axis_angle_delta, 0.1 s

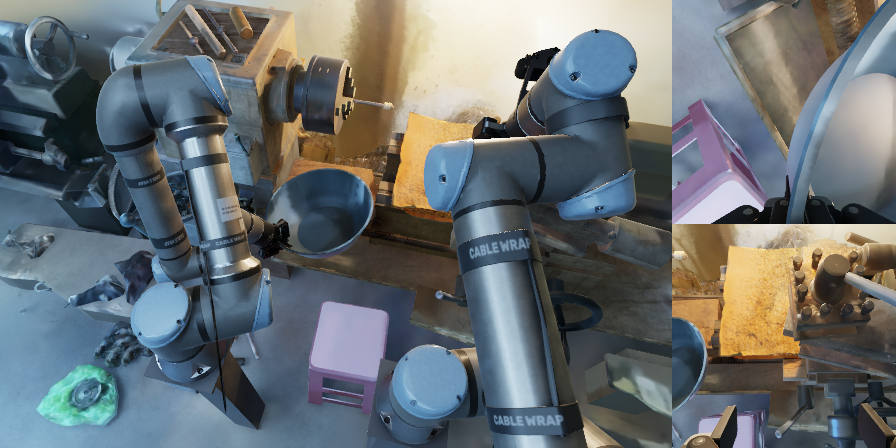R 370 -313 420, 47 -1 -88, 0 -100 2, 87. L 395 164 -131, 34 -39 -86, 79 -38 48, 4. Camera -215 -136 960, 55 13 -83, 24 -97 0

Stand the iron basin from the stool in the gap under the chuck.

right gripper: 8.8
left position: 3.1 -1.4 -0.1; rotation: -0.23 0.18 0.96 8.2; gripper: 0.0
